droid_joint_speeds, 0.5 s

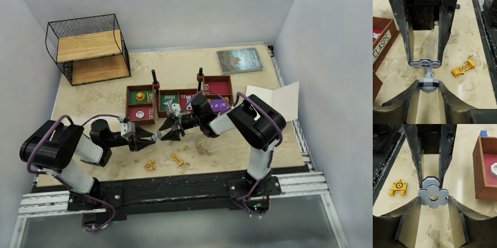R joints 36 105 38 47 -61 -16, 223 38 95, -15 97 -16, 99 15 -3, 42. L joints -17 96 10 72 65 12, 212 82 84, 14 -99 -10, -99 -14 2, 27. Camera -166 -35 902, 47 -3 -88, -8 -100 -1

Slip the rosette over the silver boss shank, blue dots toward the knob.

[0.05, 0.01, 0.01, -0.02, 0.03, -0.01, 1.00, 0.00, 0.00, 0.00, 0.00, 0.00, 0.00, 1.00]
